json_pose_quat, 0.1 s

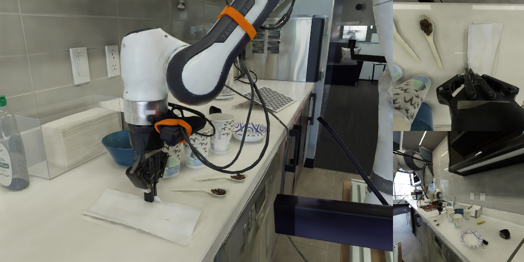R 498 283 27, -2 2 -100, 1 100 2, 9. Camera 153 798 374, 39 -87 -31, -91 -41 0
{"arm": {"position": [0.498, 0.283, 0.027], "rotation": [0.008, -0.002, -1.000, -0.010], "gripper": 0.009}}

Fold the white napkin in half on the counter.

{"arm": {"position": [0.496, 0.276, 0.025], "rotation": [-0.001, 0.006, -1.000, 0.000], "gripper": 0.000}}
